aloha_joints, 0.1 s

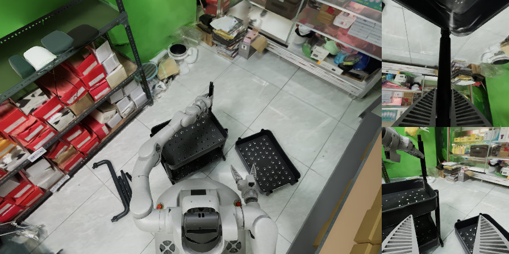R joints -127 3 9 -163 6 -18 5, 338 -267 529, 93 -1 -38, -2 -100 0, 119. L joints -22 13 74 -60 102 -27 -19, 833 -108 591, 79 -41 -46, 46 89 0, 25. Camera -138 21 1786, 52 1 -85, -3 -100 -3
[-0.381, 0.224, 1.297, -1.045, 1.782, -0.469, -0.339, 0.21, -2.222, 0.049, 0.152, -2.843, 0.109, -0.311, 0.085, 0.99]

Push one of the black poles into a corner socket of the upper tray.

[-0.376, 0.220, 1.302, -1.037, 1.787, -0.460, -0.334, 0.00, -2.222, 0.049, 0.152, -2.843, 0.109, -0.311, 0.085, 1.00]
